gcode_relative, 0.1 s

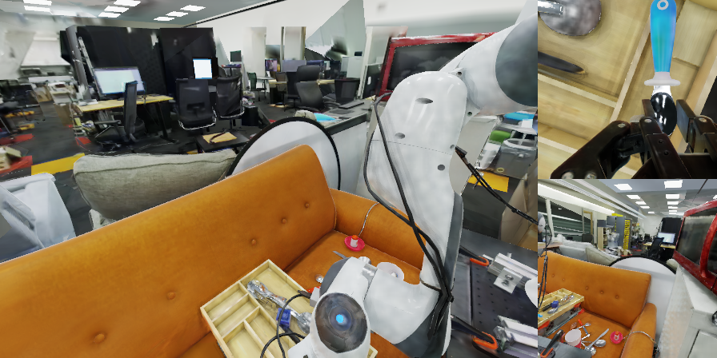R 365 323 254, -1 -22 -98, -99 -16 4, 26. Camera 335 585 903, 54 -68 -49, -79 -61 -3

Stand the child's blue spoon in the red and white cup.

G91 G1 X-3.0 Y-9.7 Z3.4 A1.6 B0.8 C1.3 S0.0
